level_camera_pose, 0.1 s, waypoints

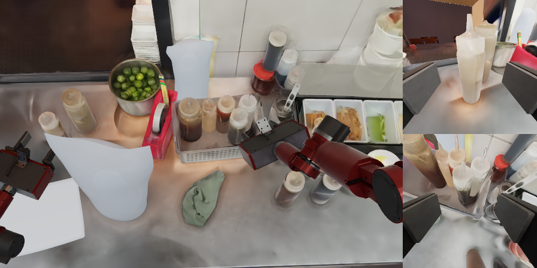R 151 997 465, -21 75 63, 91 -9 41, 69. L -446 1075 472, 34 12 93, 94 0 -35, 78. Camera 1197, 0 91 42, 100 0 0
R538749366479575563591491541069 L389769368534512593594500465078

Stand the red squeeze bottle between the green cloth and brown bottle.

R521744386479575563591491541068 L389769368534511593594500465078
